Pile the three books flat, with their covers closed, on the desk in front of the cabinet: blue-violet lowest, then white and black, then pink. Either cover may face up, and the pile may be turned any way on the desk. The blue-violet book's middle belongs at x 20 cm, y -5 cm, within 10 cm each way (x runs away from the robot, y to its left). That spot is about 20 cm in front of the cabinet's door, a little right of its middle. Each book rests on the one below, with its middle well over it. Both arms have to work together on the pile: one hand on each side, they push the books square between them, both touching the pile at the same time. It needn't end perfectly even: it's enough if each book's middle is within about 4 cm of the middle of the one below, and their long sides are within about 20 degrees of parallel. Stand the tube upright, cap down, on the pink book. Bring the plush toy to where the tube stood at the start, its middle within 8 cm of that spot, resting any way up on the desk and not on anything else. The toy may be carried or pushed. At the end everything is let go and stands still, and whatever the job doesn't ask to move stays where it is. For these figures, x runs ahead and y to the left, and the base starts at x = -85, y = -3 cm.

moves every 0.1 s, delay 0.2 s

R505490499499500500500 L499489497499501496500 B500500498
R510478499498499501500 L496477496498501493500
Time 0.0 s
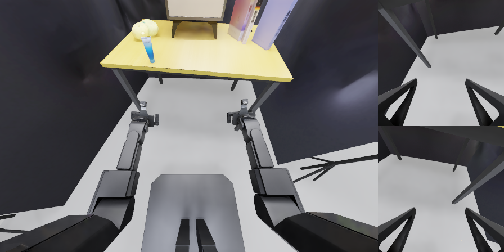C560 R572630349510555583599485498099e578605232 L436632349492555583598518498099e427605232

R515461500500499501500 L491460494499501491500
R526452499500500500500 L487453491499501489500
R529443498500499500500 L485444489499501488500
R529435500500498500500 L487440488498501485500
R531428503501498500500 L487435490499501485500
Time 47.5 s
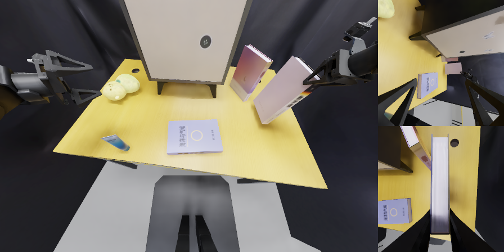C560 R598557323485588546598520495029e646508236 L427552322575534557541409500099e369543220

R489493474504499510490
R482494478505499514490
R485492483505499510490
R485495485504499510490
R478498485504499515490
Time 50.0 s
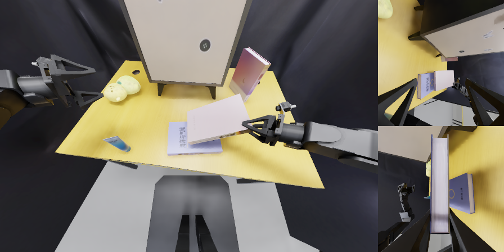C562 R546582295420537547543590501029e645530240 L427558319575533557541409499099e370546216

R473501494502498509490
R476499495503498508490
R475504497504499507490
R472506497502499508490
R473505492501498508490
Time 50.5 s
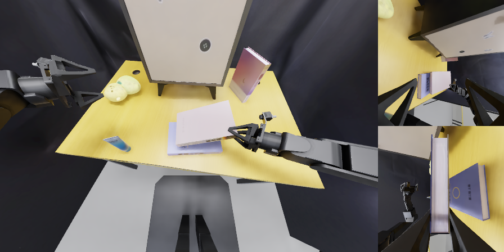C562 R534591291416529546533594500029e641543245 L427559319575534557541409500099e370546216

R481501495503499506490
R486499499503500504490e493520498
R491499500503499504490e495516496
R494496503504500504490
R496496505505500502490
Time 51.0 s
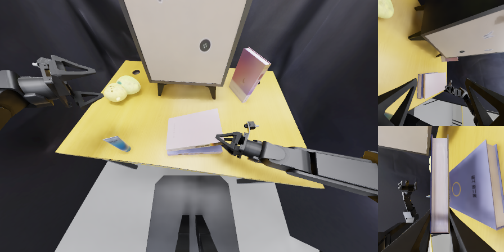C562 R527598287415526545528596497029e637553248 L427559319575534557541409500099e370546216

R497496505504500502490
R499497506504500502490
R499498504503500502490
R499499503
R499500502
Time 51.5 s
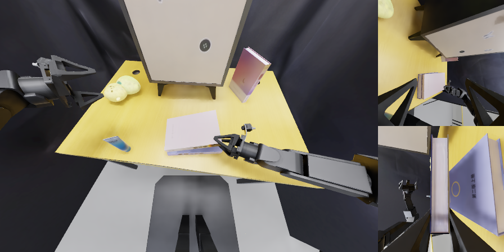C562 R526600288414523545526597500029e635557247 L427559319575534557541409500099e370546216

R499499502e500505496
R499497502e500504496
R500496502
R500495503
R500495503
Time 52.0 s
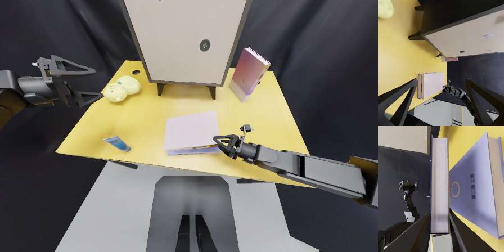C562 R526600288414522546525597500029e635559246 L427559319575534557541409500099e370546216

R500495502
R501496502
R501497502
R500497502
R500497501
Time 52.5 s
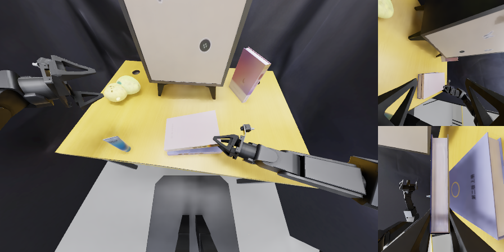C562 R526600288414522546525597501029e635559246 L427559319575534557541409500099e370546216

R500497501
R500497501
R500497501
R500497501
R500497501
R500497501
R500497501
R500498501
R500498500
R500498500500500500540
R500498500500500500540
R500499500500500499540
R500500498500499499540
R499499497500499500530
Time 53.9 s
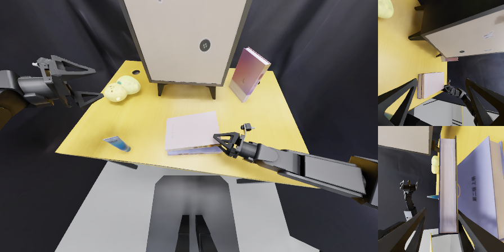C562 R526600289414522546526597502076e635559246 L427559319575534557541409500099e370546216

R500500498499500500517
R499500498
R499500498
R499499498
hold
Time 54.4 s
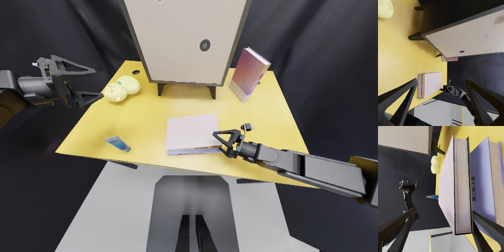C562 R526600289414522546526597502100e635559246 L427559319575534557541409500099e370546216

R498500499500500495500
R496503499500500489500
R494500500502499485500
R493495504504499484500
R497493504504499484500
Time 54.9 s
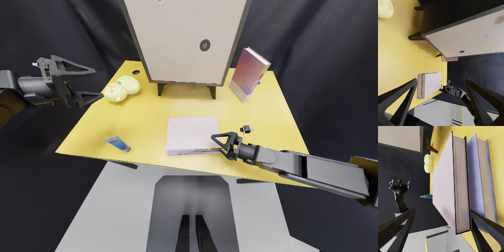C562 R526605287421540546544590499100e634558247 L427559319575534557541409500099e370546216

R501494503504498484500e496500509
R507493503504498483500e498498507
R511494505503500484500
R516488511504499485500
R519486515504499485500
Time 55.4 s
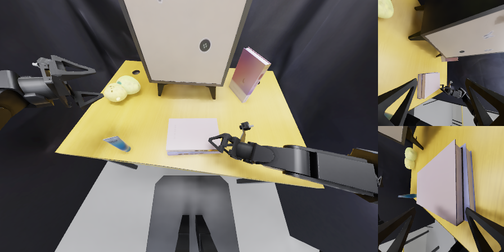C562 R530606287435561546569572502100e634556252 L427559319575534557541409500099e370546216

R524477524504498487495
R527469532504496490495
R536463542506498489494e514461499
R539462544505499488500e513463497
R535461545506499489494
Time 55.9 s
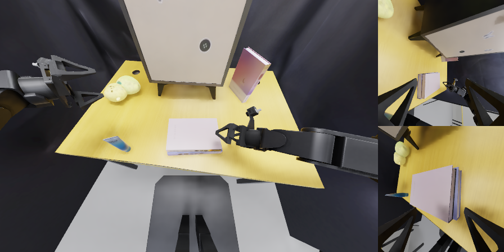C562 R540596296445572542582556511094e636545257 L427559319575534557541409500099e370546216

R538460549507500489500
R541464552506501489495
R542467553505502488500
R541469554504502488495
R540470554504502489500
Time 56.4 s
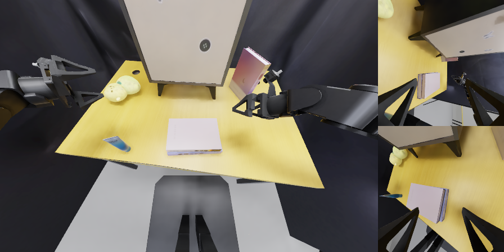C562 R552577314453578542588541523085e639530257 L427559319575534557541409500099e370546216

R537476550503504491495
R532481544502504493500
R528483539502502493500
R519487529502503495500
R518487530502503496500e496499509
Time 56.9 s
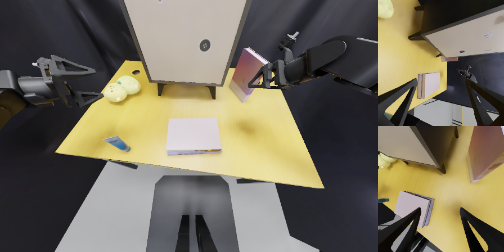C562 R566566333465582544593525528078e639522260 L427559319575534557541409500099e370546216

R519487533501500494500e494499511
R523484541502502495500
R519487531502504497500
R519486531502503496500
R519487534502500494500
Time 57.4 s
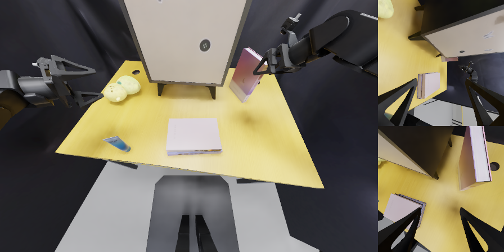C562 R571561344470584545594518530078e636520265 L427559319575534557541409500099e370546216

R522483543503502494500
R519488531502504496500
R518491528501503496500
R517493527501501495500
R517490531501503496500
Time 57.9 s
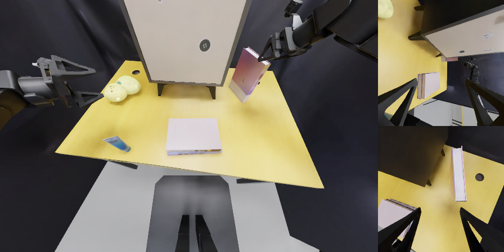C562 R576557357476586546593507536078e633518271 L427559319575534557541409500099e370546216

R516490526501503497500
R515492522501503497500
R514494518501503497500
R512494516501503498500
R510494514
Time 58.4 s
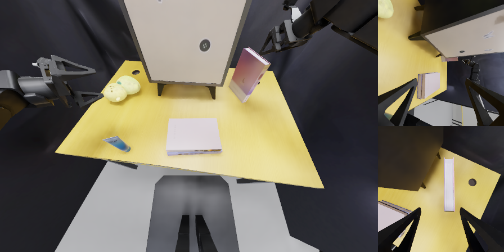C562 R580555364479586546593503537078e630516275 L427559319575534557541409500099e370546216

R511494514501502499500
R511494513
R511495513501503498500
R510494512501503498500
R507495509
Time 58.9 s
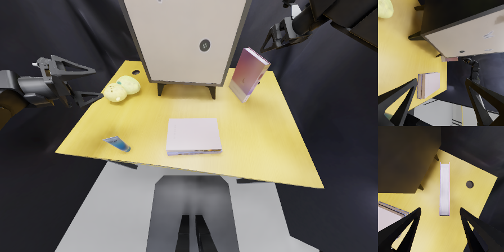C562 R581555368480586547593501537078e628516277 L427559319575534557541409500099e370546216

R507495507
R507495506
R507495506
R506495505
R506496505
R505496504
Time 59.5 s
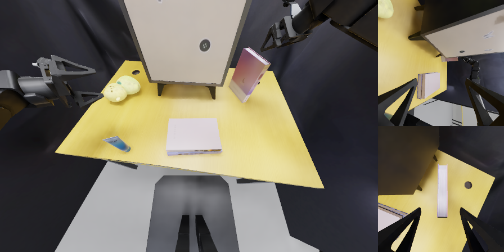C562 R582554369481586547593500537078e628515277 L427559319575534557541409500099e370546216

R503498502
R501498501
hold
hold
hold
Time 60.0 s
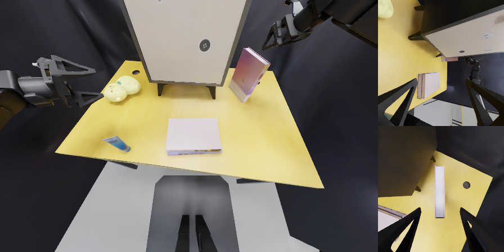C562 R583554371482586548594500535076e626515279 L427559319575534557541409500099e370546216

hold
R499509504500500500491
R497519508499500500491
R495532511498500500492
R495536512
R498536505496500500500
R500532504496500500500
R500525506
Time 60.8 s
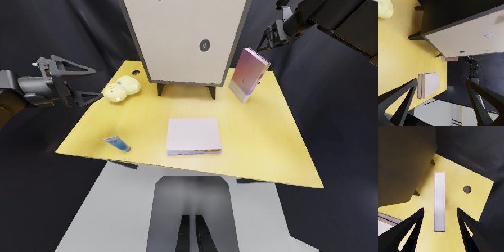C562 R581562377482585549593499536066e623517283 L427559319575534557541409500099e370546216

R498526505
R498527502497501500500
R500522500497501500500
R500519499
R500517500
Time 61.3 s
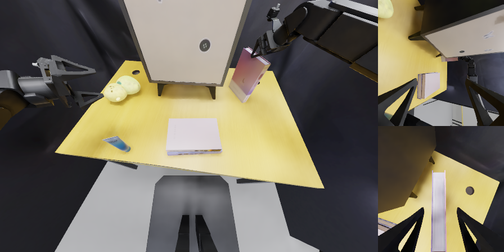C562 R580567380482585549594499535066e620520285 L427559319575534557541409500099e370546216

R499519499
R498520499
R499520499
R499518498
R500516497
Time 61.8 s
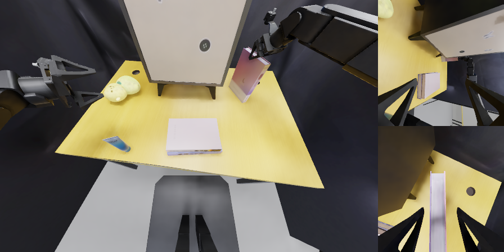C562 R579570382482585549593499535066e619521287 L427559319575534557541409500099e370546216

R501514496
R500513496
R500513495
R500513495
R500513495
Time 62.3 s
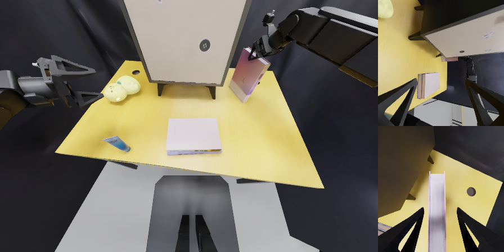C562 R579571382482586549594499535066e618522287 L427559319575534557541409500099e370546216

R500509496
R500503498
hold
hold
R500499500500499500460
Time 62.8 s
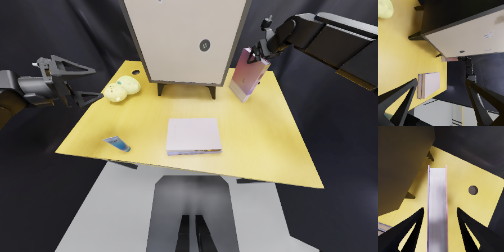C562 R579574381482586547594500535066e618523287 L427559319575534557541409500099e370546216

R500499500500499500460
R501499500500501500460
R502499500500501500470
R500499500500500500473
R500499499500500500472
